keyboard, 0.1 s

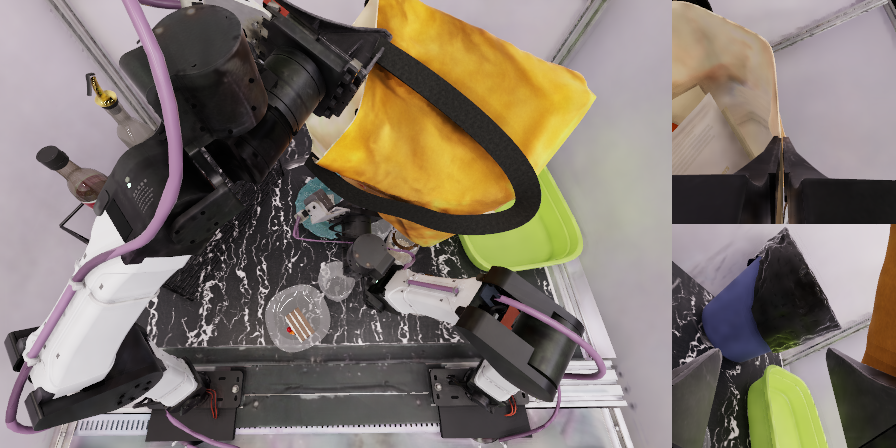R 57 548 358, -2 -14 99, 54 -83 -11, 85. L 35 205 307, 49 -8 87, 32 -91 -26, 3. Camera 780, -2 90 43, 100 2 0

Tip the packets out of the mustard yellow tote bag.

R> d4 r1 z2 L> d1 s1 l1 x3
